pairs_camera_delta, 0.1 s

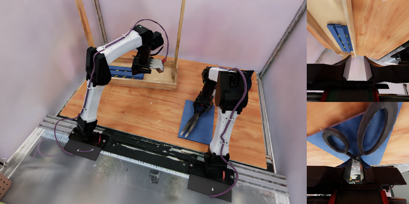R 246 60 967, -9 73 67, 82 43 -37, 25. L -96 -171 955, -12 47 87, -16 86 -49, 45. Camera 810, 0 -64 -77

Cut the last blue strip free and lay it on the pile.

R: position x=+1 y=+4 z=+5 rotation rx=+0.5 ry=+0.3 rz=-0.3 grip=-25 | L: position x=-6 y=+0 z=-9 rotation rx=+0.9 ry=-0.6 rz=-1.4 grip=-1
